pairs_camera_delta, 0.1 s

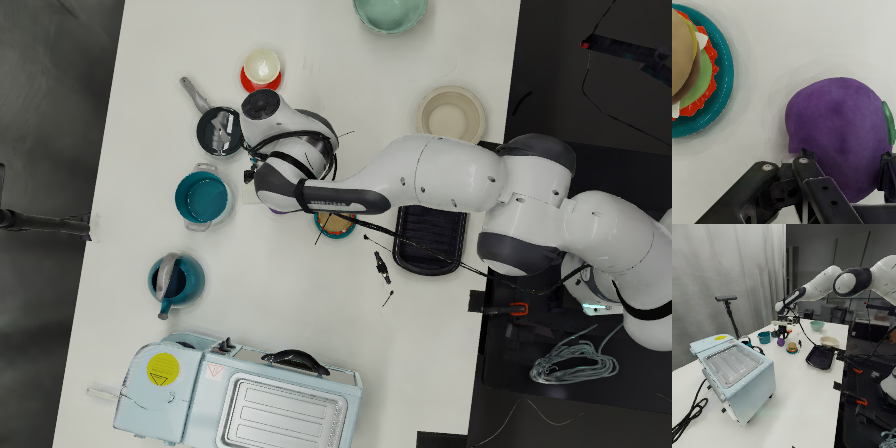R -124 -69 1352, 2 40 92, -100 6 -1, 37. Camera 1378, 1 -6 -100

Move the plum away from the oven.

position x=-5 y=+1 z=+2 rotation rx=+0.0 ry=-0.1 rz=+0.0 grip=+40
